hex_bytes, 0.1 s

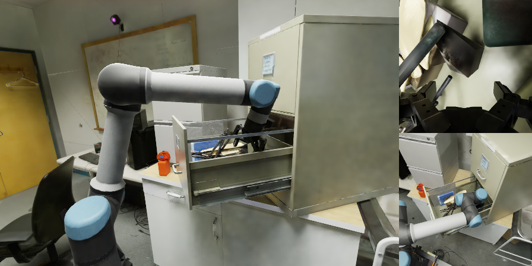R 175 283 796, -27 92 28, 65 39 -65, 85. Camera 563, -1 23 97, 100 6 0

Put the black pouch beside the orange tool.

7FE80382F80081280A005
